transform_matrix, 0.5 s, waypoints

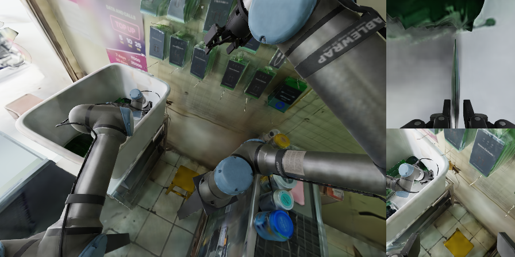R 370 -353 435, 48 3 -88, 2 -100 -2, 88. L 793 -169 -298, 28 -29 -91, 63 -66 40, 18. Camera -59 -40 663, 49 -36 -80, -37 -91 19
right matrix: 0.878 0.025 0.478 0.370 0.014 -1.000 0.026 -0.353 0.479 -0.016 -0.878 0.435; gripper: 0.088
left matrix: 0.722 0.634 0.277 0.793 0.692 -0.659 -0.294 -0.169 -0.004 0.404 -0.915 -0.298; gripper: 0.018

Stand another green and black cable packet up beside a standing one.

left matrix: 0.722 0.635 0.274 0.792 0.692 -0.660 -0.293 -0.169 -0.005 0.401 -0.916 -0.300; gripper: 0.000
